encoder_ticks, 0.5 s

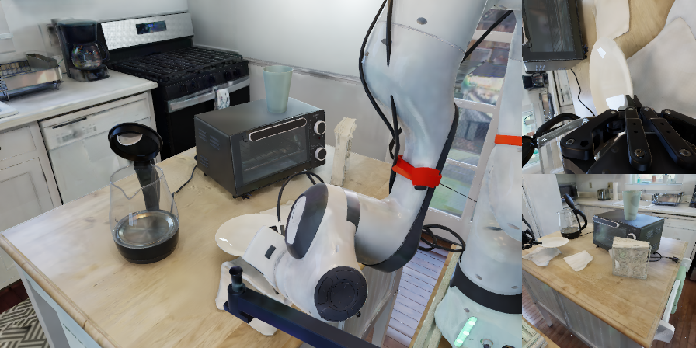R joints 9 7 41 -153 -82 116 63, 388 172 83, 69 -50 -51, -43 27 -86, 4. Camera 35 673 611, 51 -71 -48, -81 -59 0
2149,2124,2513,311,1109,3369,2766,4

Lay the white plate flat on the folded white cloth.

2217,2042,2583,217,1152,3405,2819,0
